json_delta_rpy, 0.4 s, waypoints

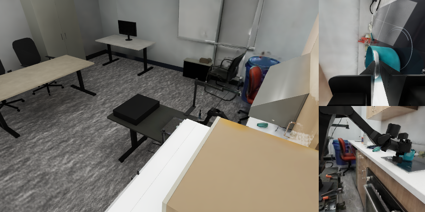R 531 151 279, 86 45 -26, -18 -21 -96, 6. Camera 915 -1301 1473, -64 54 -55, 64 77 0

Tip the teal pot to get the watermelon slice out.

{"arm": {"position": {"x": -7.3, "y": -3.3, "z": 1.4}, "grip": 0.49}}
